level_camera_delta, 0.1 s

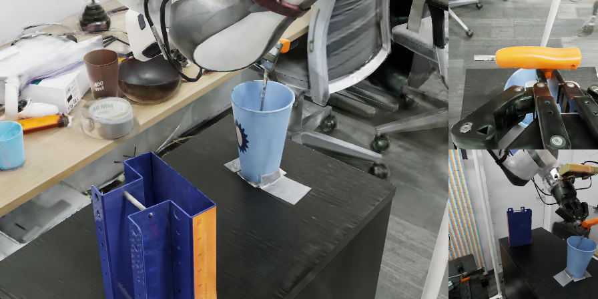R 55 422 818, 50 67 55, 76 -2 -65, 12. Camera 614, 0 57 82, 100 0 0

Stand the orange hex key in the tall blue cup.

R502523507503499501489
